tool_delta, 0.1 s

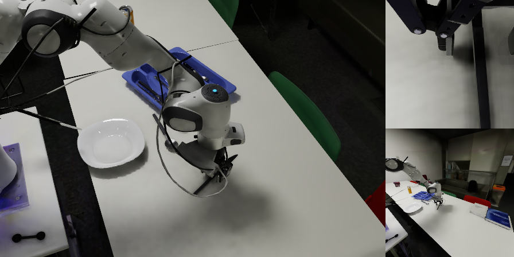R 60 1087 850, 0 100 1, 77 0 -64, 58. Camera 1111, 0 72 69, 100 0 0

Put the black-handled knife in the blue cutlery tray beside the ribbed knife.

R501499506500499502501
